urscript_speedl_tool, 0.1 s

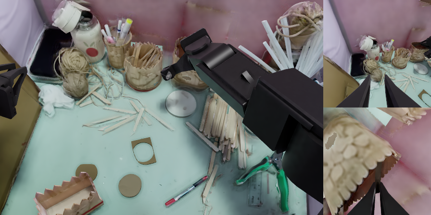R 94 692 570, 0 64 77, -51 -66 55, 7. L -276 540 386, 32 35 88, 94 0 -34, 22. Camera 812, 0 87 49, 100 0 0

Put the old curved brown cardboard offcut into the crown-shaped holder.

speedl(in_tool([0.003, -0.002, -0.006, -0.04, 0.05, 0.05]), a=5) # right
rq_move(205) # right
speedl(in_tool([0.000, 0.000, 0.000, 0.00, 0.00, 0.00]), a=5) # left
rq_move(194) # left
